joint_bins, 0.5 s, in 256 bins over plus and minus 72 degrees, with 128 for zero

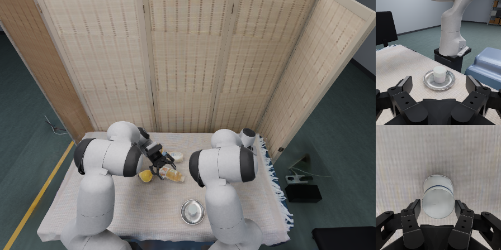R joints -141 -27 129 -131 37 143 7, 505 -382 86, 0 1 -100, -100 5 0, 55. L joints -24 28 20 -118 -52 78 113, 374 27 179, -67 -68 -30, -71 71 0, 85. Camera -125 -69 1141, 67 0 -74, 3 -100 3

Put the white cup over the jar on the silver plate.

126 126 131 128 130 129 126 165 128 128 128 128 128 128 128 255
